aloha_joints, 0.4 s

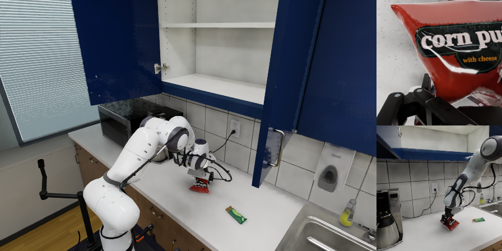R joints 2 44 7 -105 -7 160 -10, 675 117 24, 19 7 -98, -36 93 0, 82. Camera -252 -614 960, 67 62 -41, 68 -73 0
[0.037, 0.766, 0.125, -1.836, -0.114, 2.795, -0.174, 0.94]

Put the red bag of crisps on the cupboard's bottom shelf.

[0.027, 0.695, 0.137, -1.873, -0.106, 2.759, -0.177, 0.94]
